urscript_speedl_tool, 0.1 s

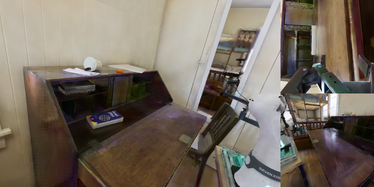R 156 447 297, -38 19 90, 16 98 -14, 61. Camera 448, 5 33 94, 99 -16 0

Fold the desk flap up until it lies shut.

speedl(in_tool([-0.008, 0.028, 0.012, 0.00, 0.00, 0.00]), a=5)
rq_move(79)
